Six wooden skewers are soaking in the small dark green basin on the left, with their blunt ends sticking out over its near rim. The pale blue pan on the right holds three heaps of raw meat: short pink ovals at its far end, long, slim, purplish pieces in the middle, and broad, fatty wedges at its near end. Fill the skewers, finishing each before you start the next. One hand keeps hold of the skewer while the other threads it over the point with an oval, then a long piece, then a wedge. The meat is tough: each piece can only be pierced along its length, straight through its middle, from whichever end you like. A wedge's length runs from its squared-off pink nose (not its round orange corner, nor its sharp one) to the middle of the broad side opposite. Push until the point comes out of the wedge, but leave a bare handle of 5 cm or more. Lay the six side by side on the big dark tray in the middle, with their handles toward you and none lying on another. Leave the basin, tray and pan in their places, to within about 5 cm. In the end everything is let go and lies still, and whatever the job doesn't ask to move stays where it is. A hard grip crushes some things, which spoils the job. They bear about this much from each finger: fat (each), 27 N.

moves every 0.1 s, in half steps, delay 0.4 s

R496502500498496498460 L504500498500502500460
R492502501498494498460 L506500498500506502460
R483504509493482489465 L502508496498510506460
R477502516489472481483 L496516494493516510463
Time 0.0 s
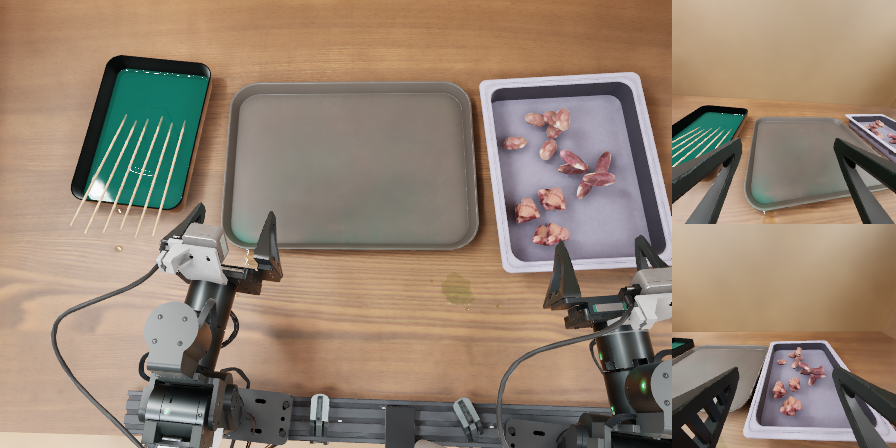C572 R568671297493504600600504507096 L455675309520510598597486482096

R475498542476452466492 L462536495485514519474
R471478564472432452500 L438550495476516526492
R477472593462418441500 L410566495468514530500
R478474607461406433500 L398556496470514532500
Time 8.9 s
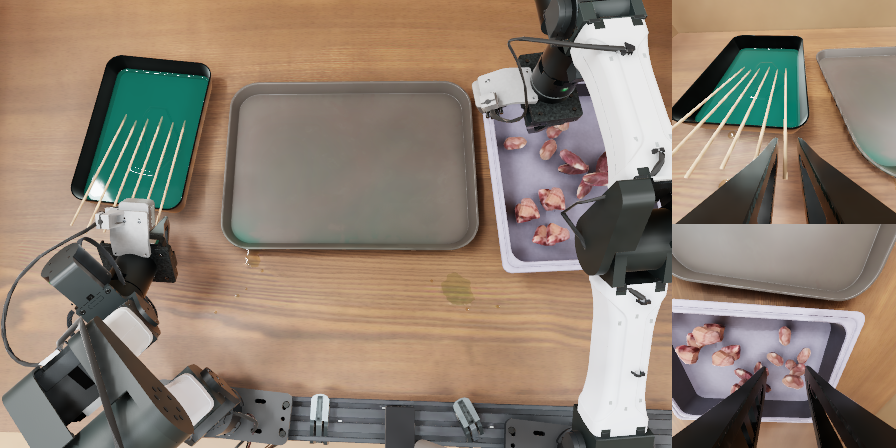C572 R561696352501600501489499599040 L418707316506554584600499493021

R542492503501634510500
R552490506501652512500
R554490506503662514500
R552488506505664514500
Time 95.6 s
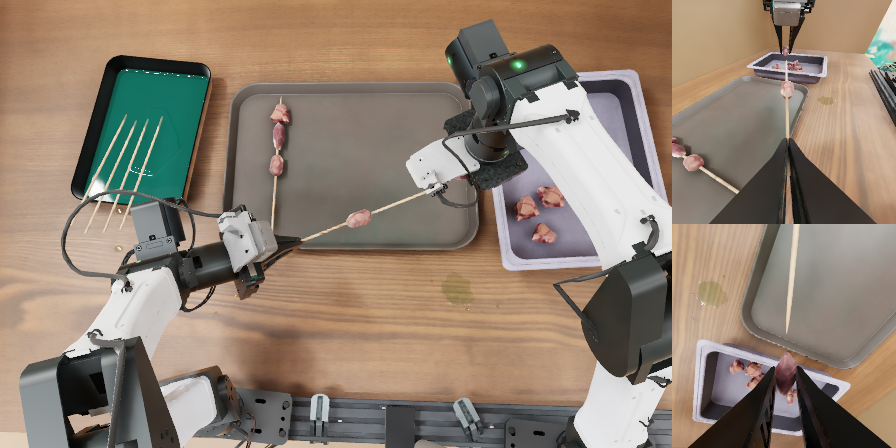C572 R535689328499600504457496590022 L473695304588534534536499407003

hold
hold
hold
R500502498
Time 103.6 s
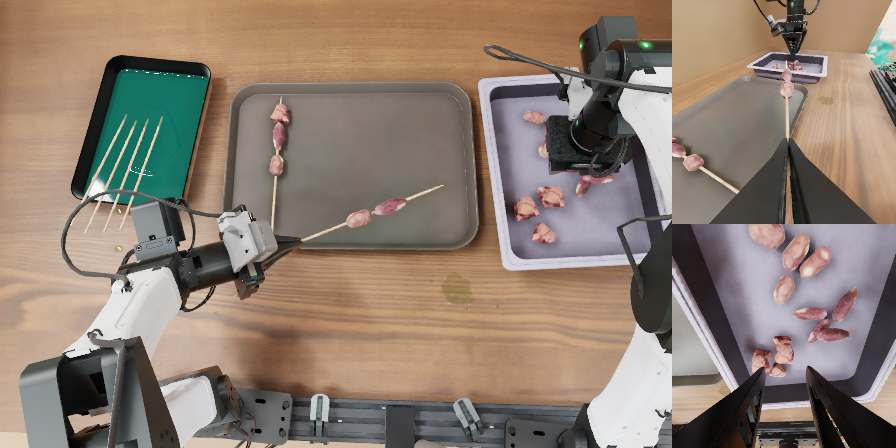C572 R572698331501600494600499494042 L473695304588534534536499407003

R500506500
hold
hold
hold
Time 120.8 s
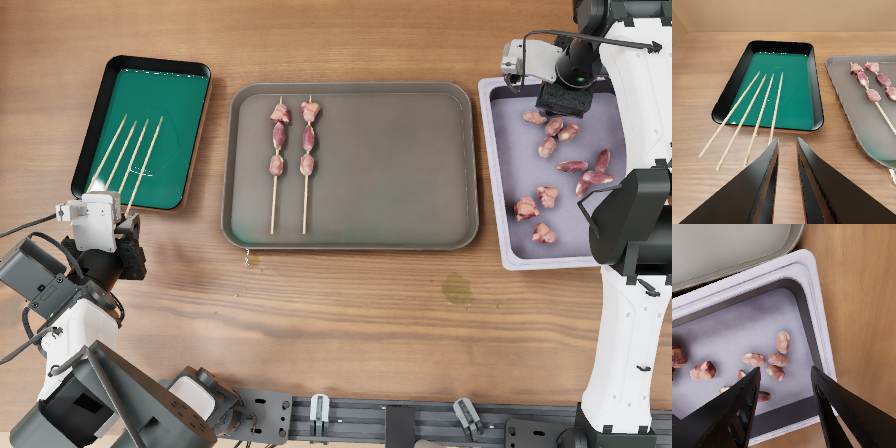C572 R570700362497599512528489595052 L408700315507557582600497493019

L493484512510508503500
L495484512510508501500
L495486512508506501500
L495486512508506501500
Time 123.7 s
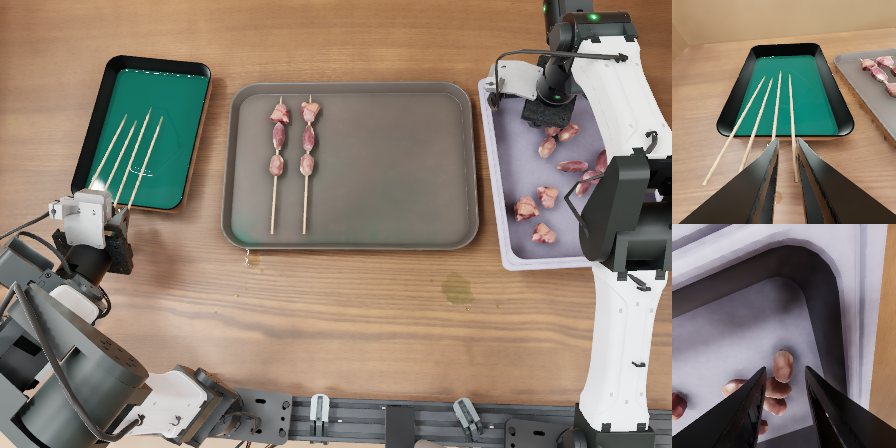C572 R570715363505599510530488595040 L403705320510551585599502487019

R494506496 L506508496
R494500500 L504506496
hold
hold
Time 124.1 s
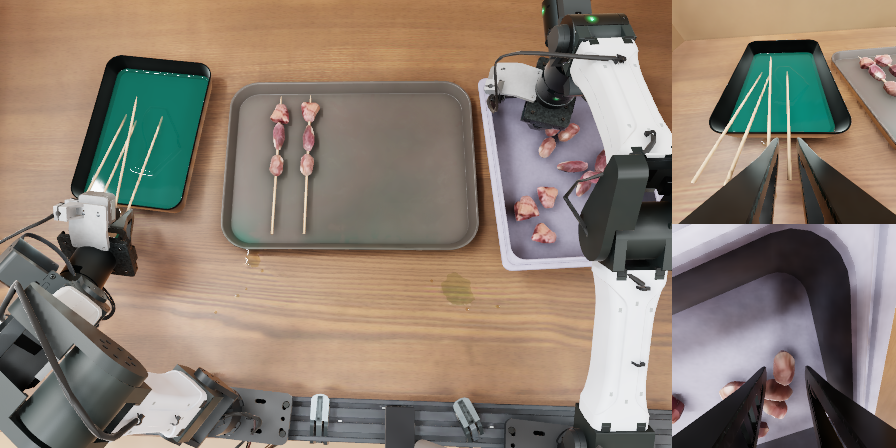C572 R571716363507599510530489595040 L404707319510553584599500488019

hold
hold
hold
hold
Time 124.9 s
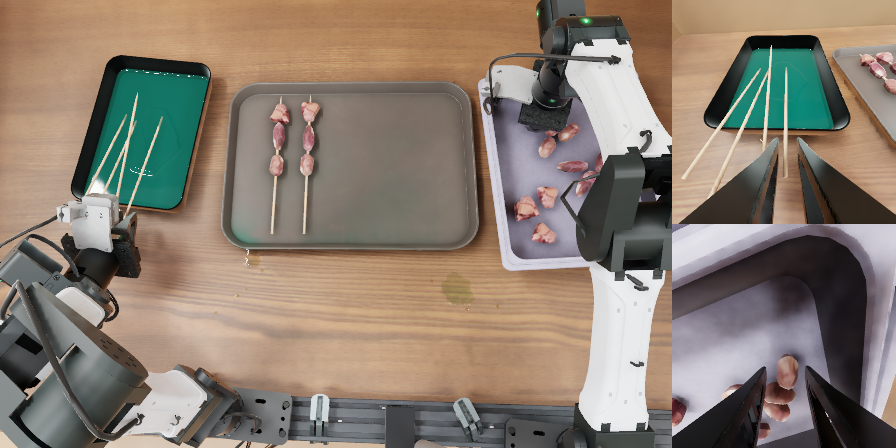C572 R570717362508599509529489595040 L405708319510554584599499488019

R500496498500500502491
R500496498500500500491
R502490502502500500490 L500496502
R501484508504500500490 L500494502502502498498
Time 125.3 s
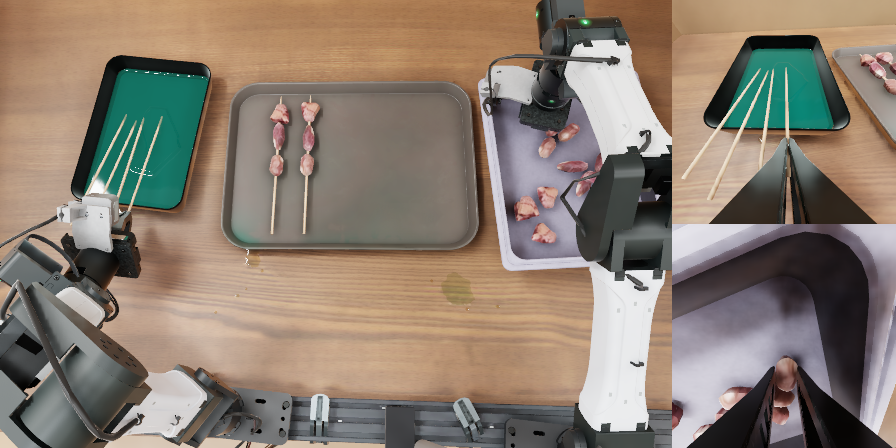C572 R570717363508599510529488595022 L405708319510554584599499488003

R499472508 L502476504508502497498
R499458510506500500490 L504458506512502497498
R497434512508492501490 L505424510522504498498
R493410514512486503490 L509400513530508500498
R482378505514464505490 L553408514532532500498
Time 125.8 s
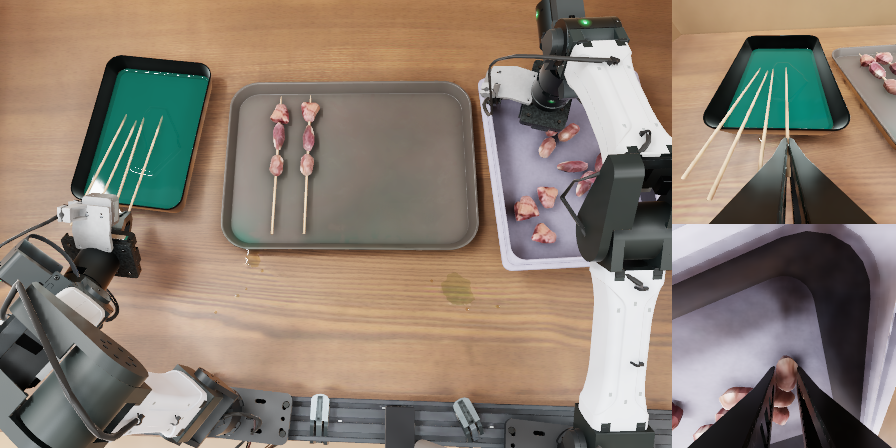C572 R570717363508599510529488595022 L405708319510554584599499488003

R469352490516444507490 L599426514528556500498
R445360462513436511490 L640452507522574500498
R423384436507434513490 L660460506524584506498
R407430405497438512490 L663462494525584510498
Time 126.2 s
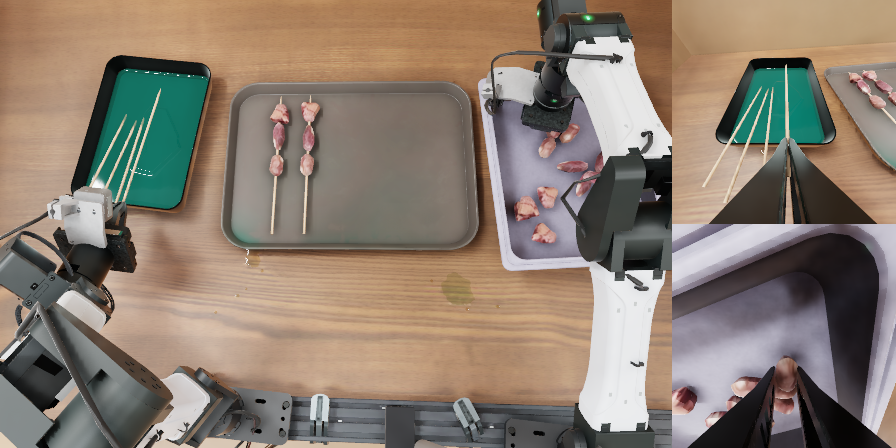C572 R570715360508600505527493596022 L407698320513546588599500486003

R404464396491440511490 L664466484527582508498
R408474395491446511490 L655470468528578506498
R409468405499452512490 L650480453524574504498
R413462429505464510490 L630490446522564502498
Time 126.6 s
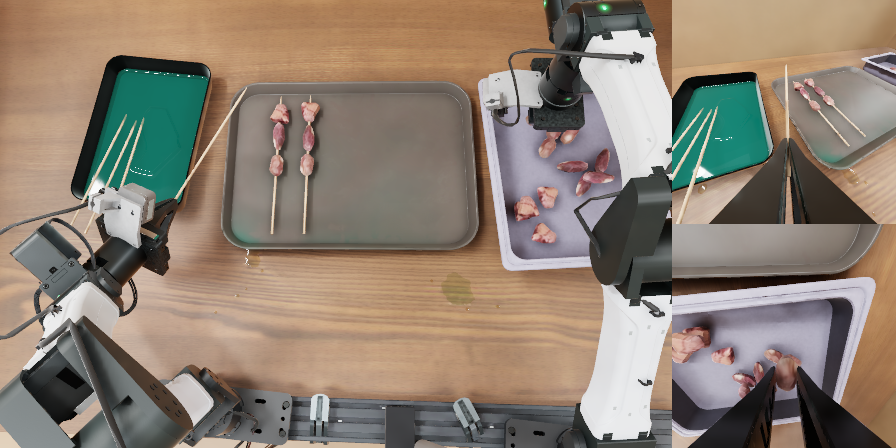C572 R563699350503600506500494600022 L431695319547541578587492452003

R415460451507474511490 L613500442518556499498
R425468480507484509490 L582506448510542495498
R434474495507492509490 L561504459508532495498
R446476502507498509490 L534500476506518494498
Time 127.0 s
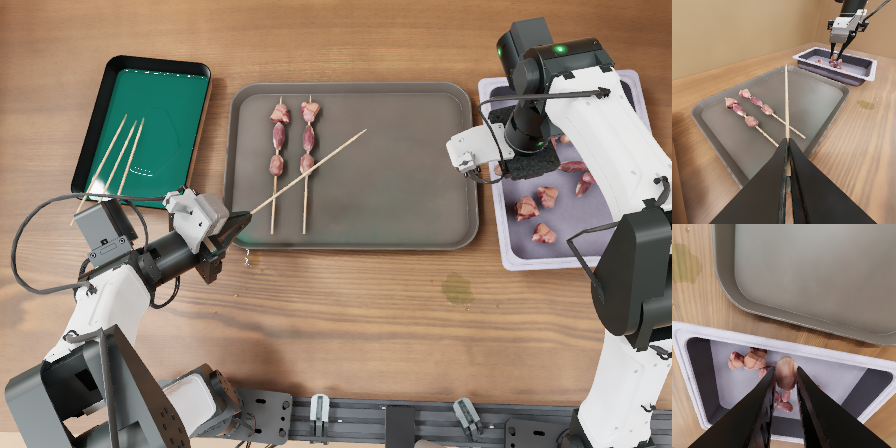C572 R550699331501600496474504597022 L458694313576538553559495420003

R453476506507500509490 L519500485504510494498
R465476511507500509490 L506496494504504496498
R475476514507500509490 L504496496504504496498
R481476517507500509490 L504494498504504496498
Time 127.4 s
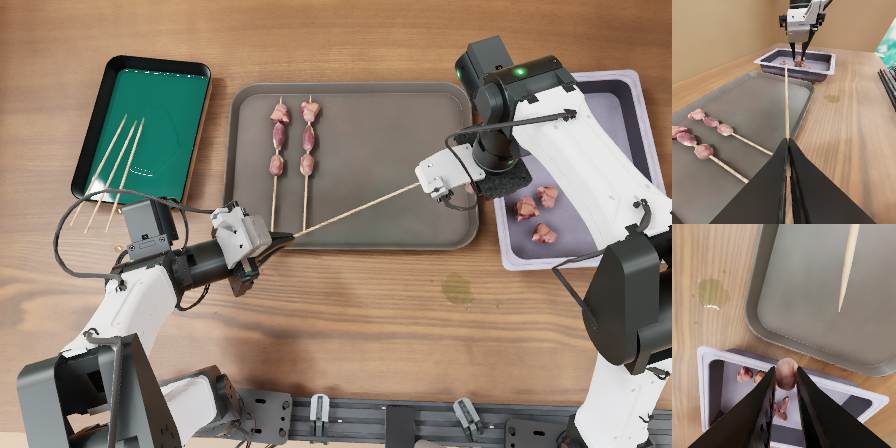C572 R539697325500600496465503593022 L471695305586536536539498408003

R483476519507500509490 L504494498504504496498
R483476519507500509490 L504496498
R483476519507500509490
R485482513506500506490
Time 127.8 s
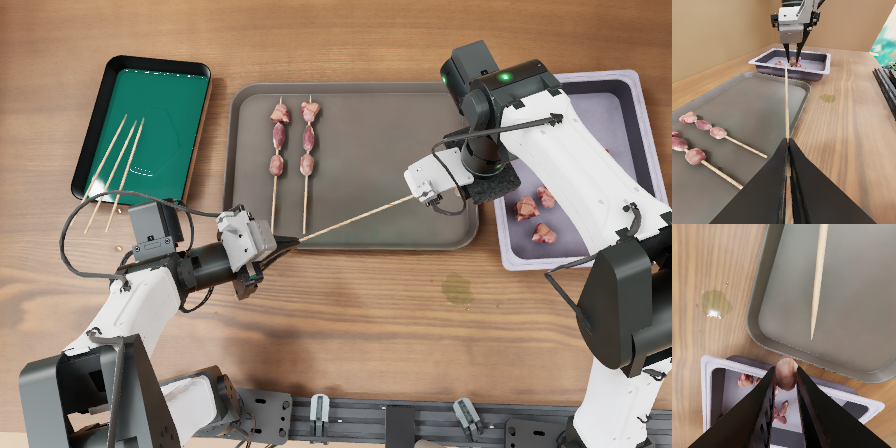C572 R536697324500600496464503593022 L472696304587536535538499407003

R489490507
R494494504
R498496502
hold
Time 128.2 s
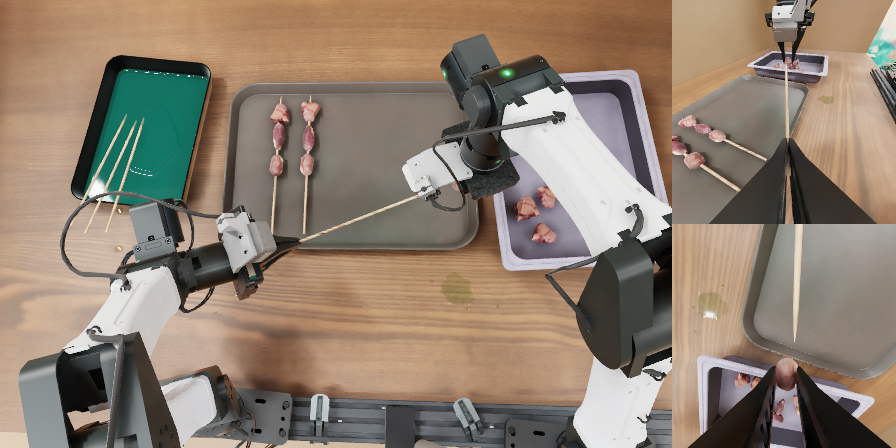C572 R535695326498600499464500593022 L473695304588534534536499407003

hold
hold
R500502498
hold
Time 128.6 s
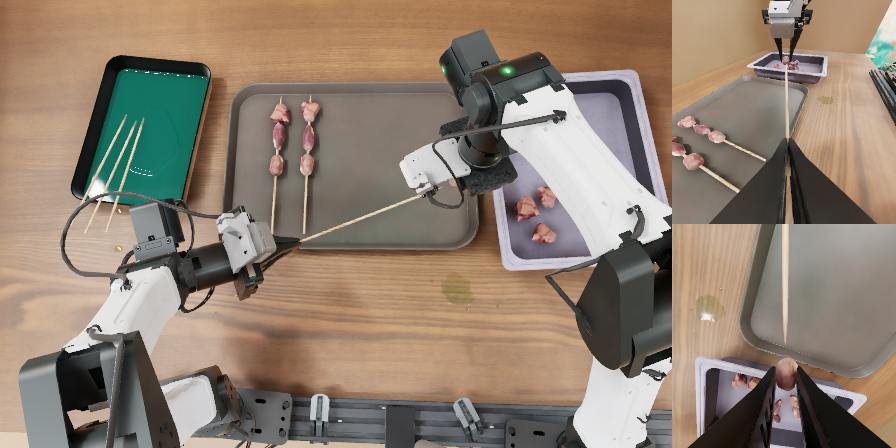C572 R533694327496600500464499593022 L473695304588534534536499407003

R498504496
R498504496
R496506494
R495506492
R491506491
R491506489
R489506489498502498490
R487506489
R475504486500504496490
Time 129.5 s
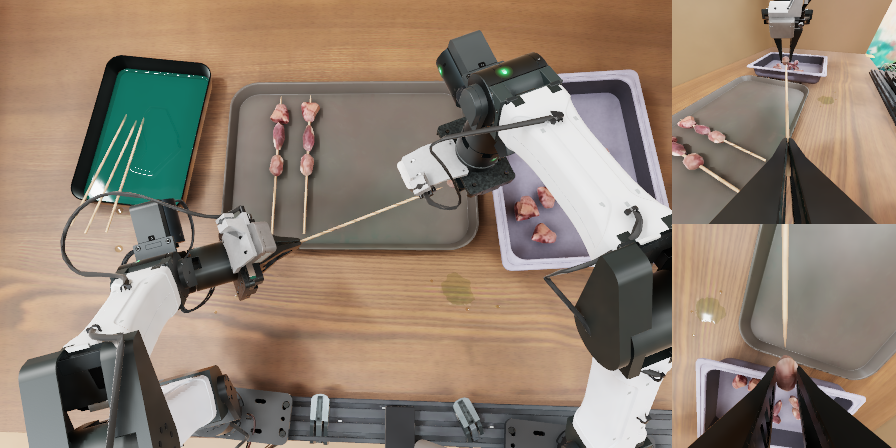C572 R532694327496600500464499593022 L473695304588534534536499407003

R463500483500504494490
R440500473500504494490
R420500470500504496490
R403504463
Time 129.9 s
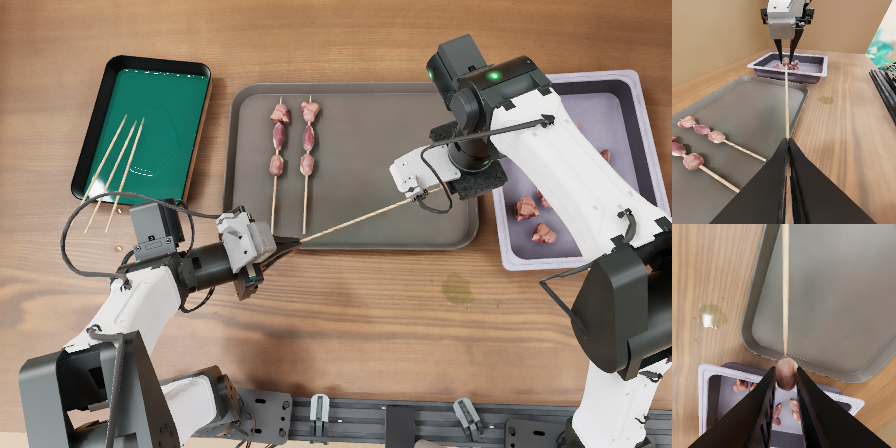C572 R530694325496600500464499593022 L473695304588534534536499407003

R385508455
R374508448495500510490
R372504446493500512490
R395502454493500512490
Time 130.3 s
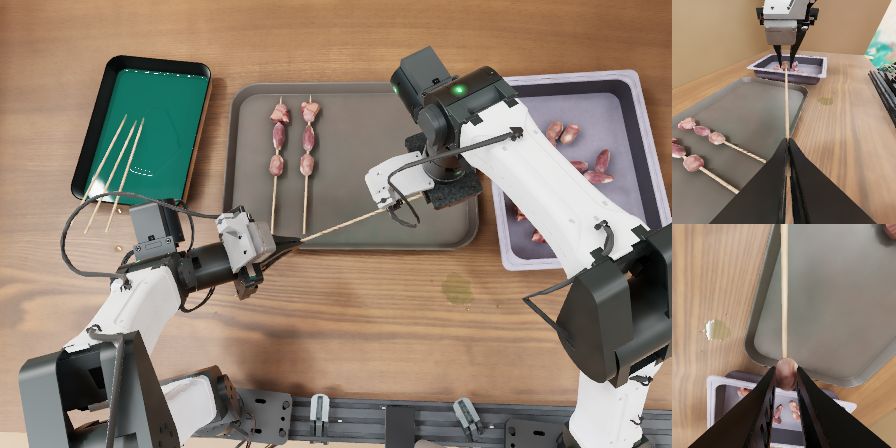C572 R522693322501600503465498594022 L473695304588533534536500407003

R415502463493500514490
R442502474493500512490
R457502479493500510490
R467502483493500508490
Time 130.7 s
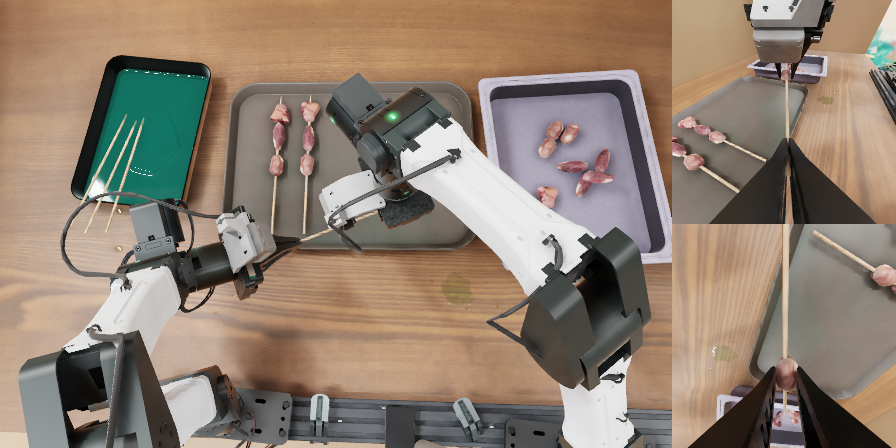C572 R507694317504600504464498593022 L473695304588533534536500407003

R471502486493498508490
R475504488493498508490
R479504488495498508490
R481502489496498506490
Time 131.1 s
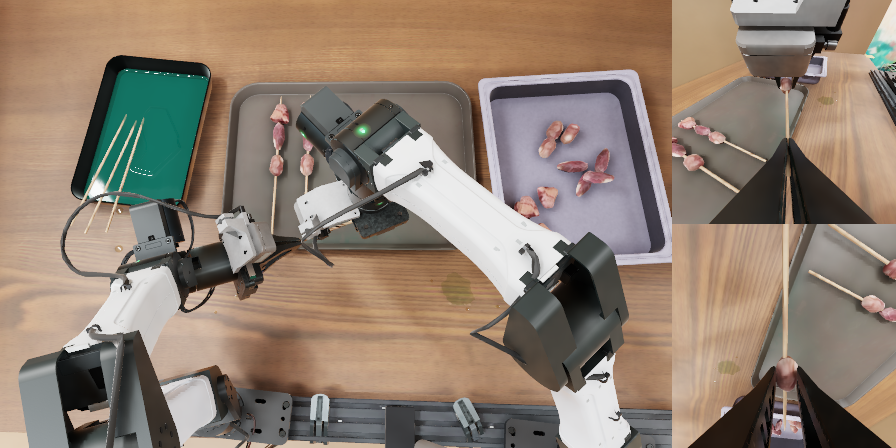C572 R500694314502600503464498593022 L473695304588533534536499407003

R483504489496498506490
R483502491496498506490
R485504491496498506490
R487502491496498504490
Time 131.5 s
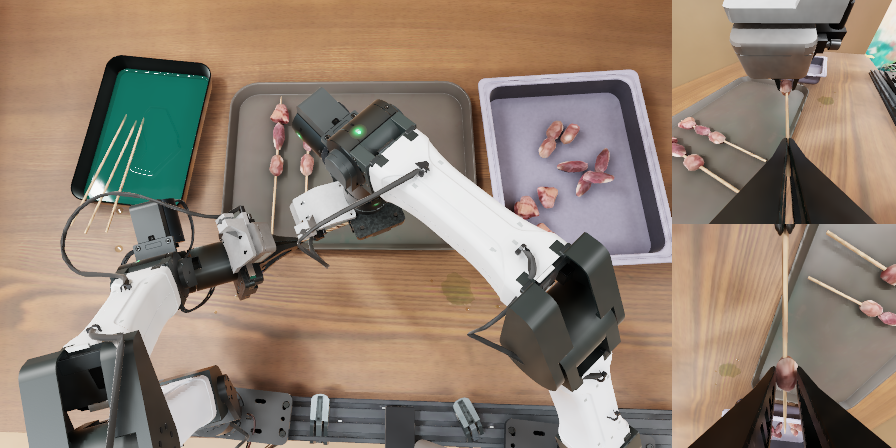C572 R498694314501600503465498593022 L473695304588533534536499407003

R488502493
R490502495
R492500495
R496498496
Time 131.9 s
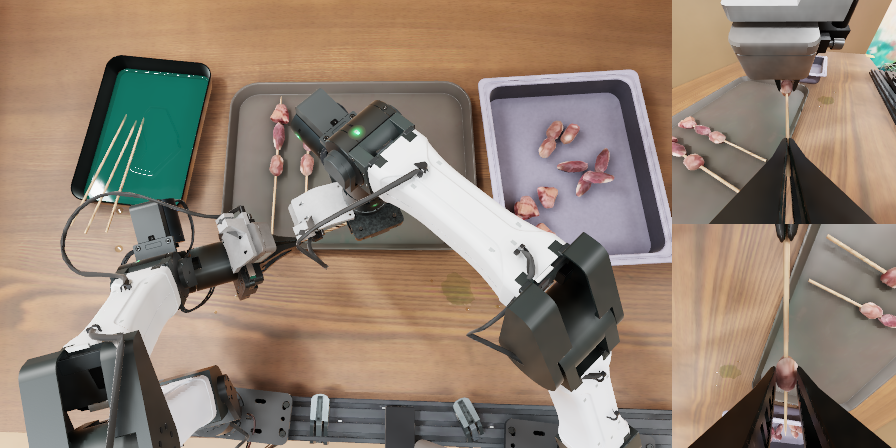C572 R498694313500600502464498593022 L473695304588533534536499407003

R498498496
hold
hold
hold
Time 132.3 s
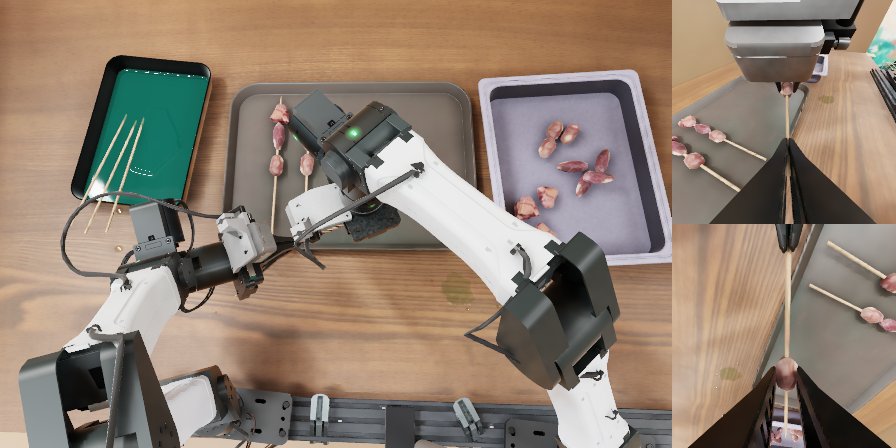C572 R497694313499600501464499593022 L473695304588534534536500407003

hold
hold
hold
R502498502502500500522
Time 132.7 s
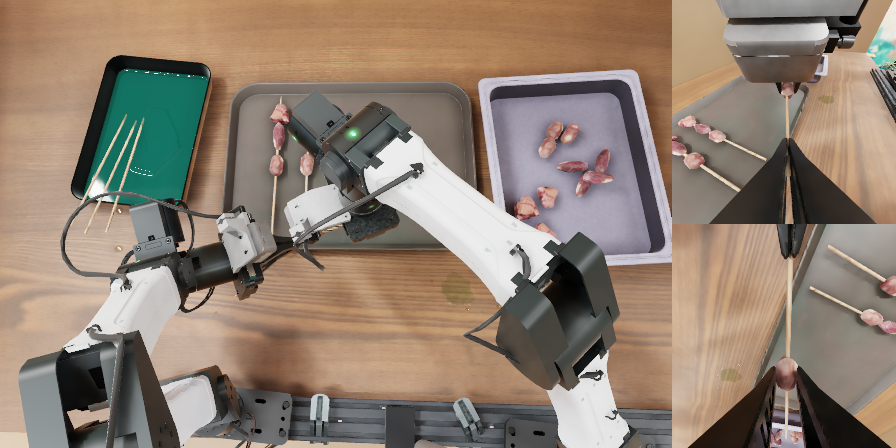C572 R496694312499600500464499593022 L473695304588534534536500407003

R504498502502500500522
R506498504502500498514
R517500515504504494500
R519500517506504494500
R519500517506504494500
R517498515506502494500
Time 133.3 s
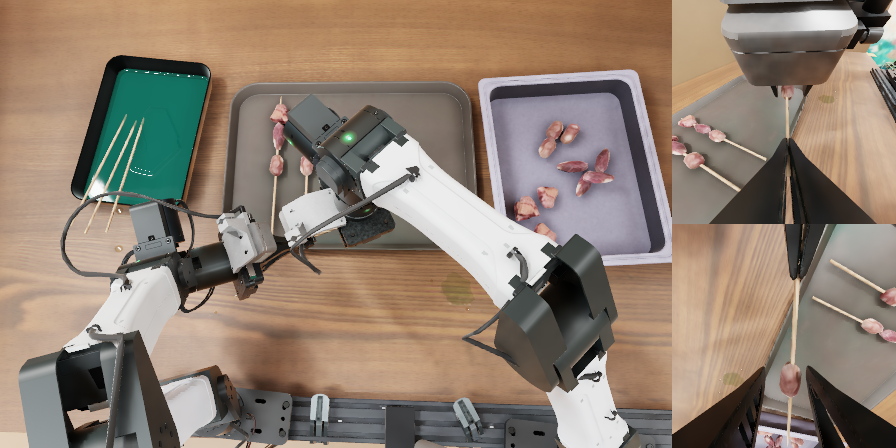C572 R494694310496600498462500593042 L473695304588534534536499407003

R515496513504502496500
R523482514
R529466514502498498500
R563454521502500500500
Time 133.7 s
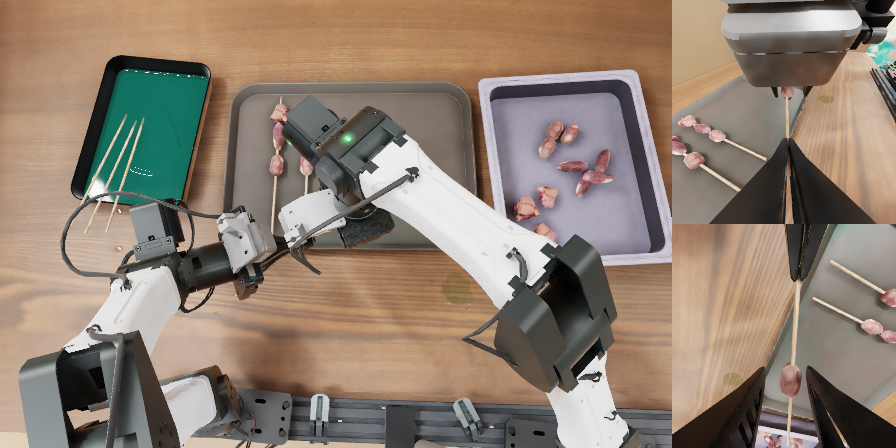C572 R494694310497600498462500593042 L473695304588534534536499407003

R590446529504502502500
R634460532504508502500
R662484526500510500500
R671506525496510498500
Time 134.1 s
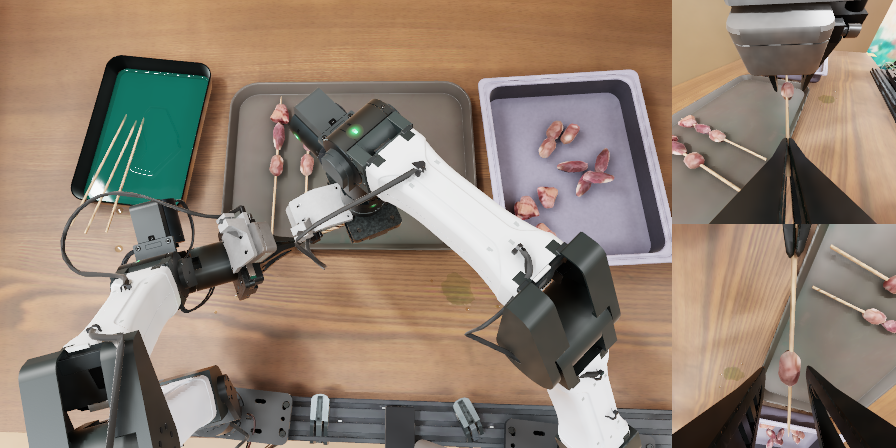C572 R498693312499600498464501593042 L473695304588534534536499407003

R668516527496510500500
R665518525498508500500
R663514522498506502500
R659510522500506502500
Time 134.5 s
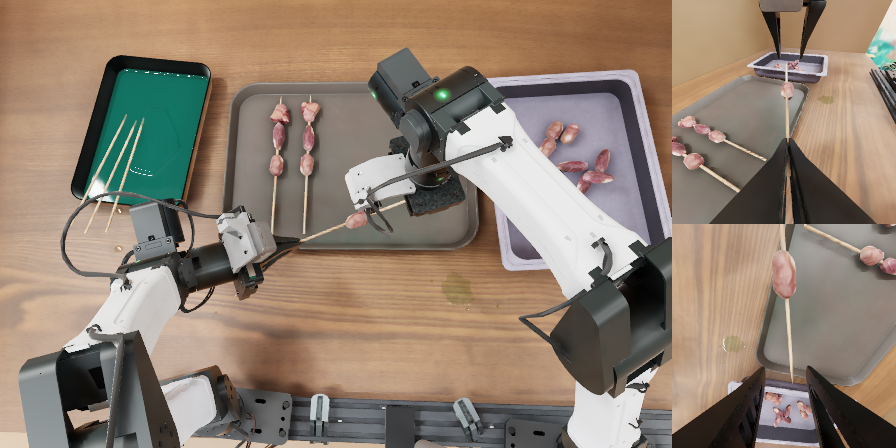C572 R520687319497600501474498596042 L473695304588534534536499407003

R659510524500504502500
R657510522498504502500
R654514526498504504500
R640524531498504504500
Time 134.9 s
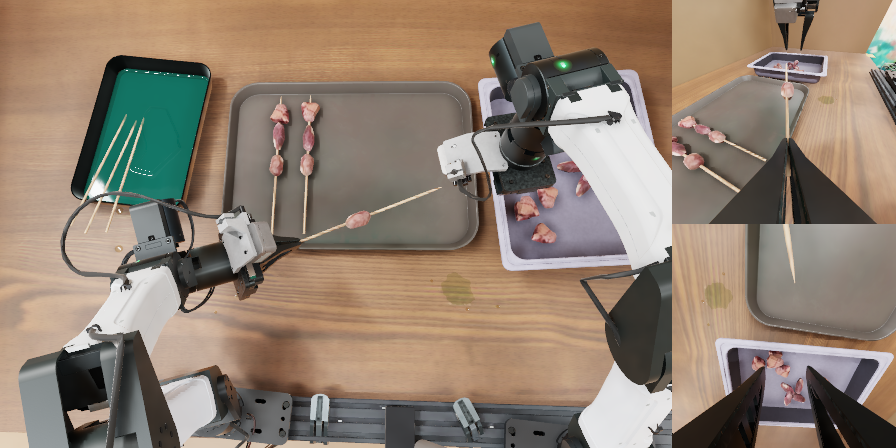C572 R549689326498600501486499599042 L473695304588534534536499407003

R625542523494504506500
R571558511492500505500
R528564506492496505500
R498552504494494506500
